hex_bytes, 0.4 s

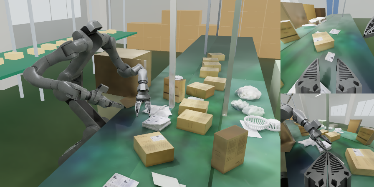R -120 673 1590, 81 46 37, 42 -1 -91, 0. L 21 758 1647, 1 63 -77, -100 3 2, 77. Camera 893, 0 34 94, 100 0 0

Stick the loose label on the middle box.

800800800800800800FFF8AC83FA3468078B8FA5CF
